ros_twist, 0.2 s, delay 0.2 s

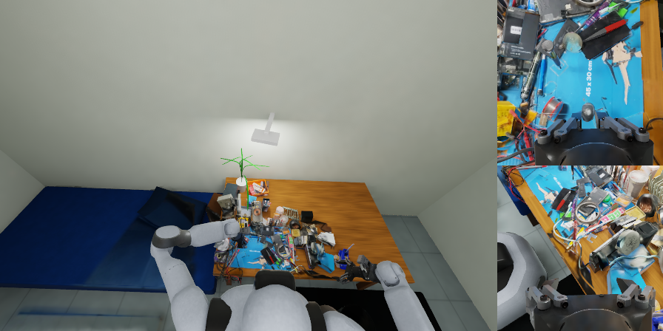R 275 -435 217, 27 42 -87, 84 -55 0, 89. L 437 69 75, 2 -27 -96, -100 -5 0, 20. Camera -48 72 1364, 69 -1 -72, 3 -100 3

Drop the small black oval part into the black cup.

right_twist: {linear: {x: 0.000, y: 0.000, z: 0.000}, angular: {x: 0.00, y: 0.00, z: 0.00}}
right_gripper: {position: 0.090}
left_twist: {linear: {x: 0.022, y: 0.088, z: 0.068}, angular: {x: 0.00, y: 0.02, z: 1.21}}
left_gripper: {position: 0.016}
